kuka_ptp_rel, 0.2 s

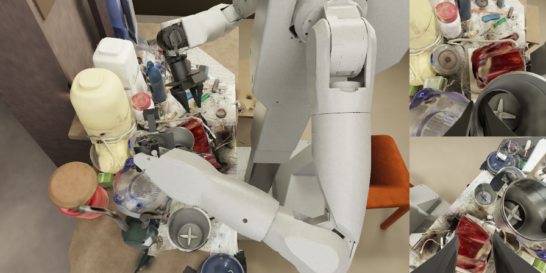R joints -28 -20 51 119 20 -33 91, 319 134 383, -32 57 -75, 80 59 11, 39. L joints -4 57 -8 -118 11 32 74, 413 231 336, 0 -66 -75, -99 -11 10, 10. Camera 270 739 1152, 1 -54 -84, -100 -2 0

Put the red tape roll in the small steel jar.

R: PTP_REL {A1 -3.00, A2 -4.82, A3 3.34, A4 0.24, A5 -6.01, A6 4.14, A7 -1.69}
R: GRIP(38.7)
L: GRIP(0.0)
